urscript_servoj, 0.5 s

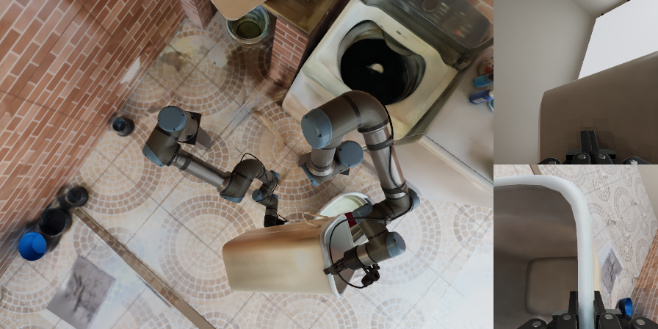R joints 129 -69 -132 -54 43 -2, -486 -366 1033, -62 44 -65, -30 63 72, 14. L joints -198 -205 -40 -58 -33 6, -564 -179 459, -88 -5 47, 42 -51 75, 0. Camera -168 33 2199, 3 0 -100, 19 -98 0
servoj([2.2574, -1.1996, -2.2972, -0.9497, 0.7591, -0.0309]) # right
rq_move(213) # right
servoj([-3.4587, -3.5774, -0.6925, -1.0125, -0.5843, 0.1043]) # left
rq_move(255) # left

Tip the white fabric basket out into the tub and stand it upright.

servoj([1.5621, -1.3346, -2.1587, -0.6789, 1.4873, -0.7725]) # right
rq_move(255) # right
servoj([-3.2587, -3.5680, -0.6986, -0.9985, -0.3318, 0.1681]) # left
rq_move(254) # left
